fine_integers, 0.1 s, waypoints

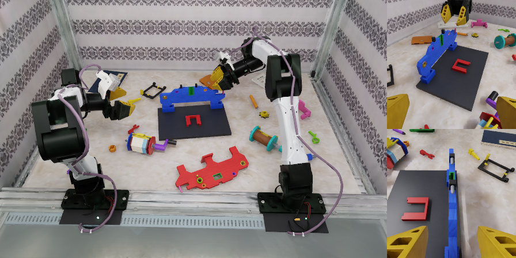R 452 -73 139, -11 87 -49, 99 13 1, 44. L 269 225 189, 49 -82 -30, -86 -51 0, 79. Camera -534 -14 820, 73 2 -69, 2 -100 0
45246,-7331,13927,-14519,-16560,-8639,4425,26893,22535,18881,18623,-10608,13734,7868

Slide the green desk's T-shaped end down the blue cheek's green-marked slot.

45553,-7963,13942,-14554,-16459,-8716,4430,26928,22588,18853,18659,-10505,13789,7921
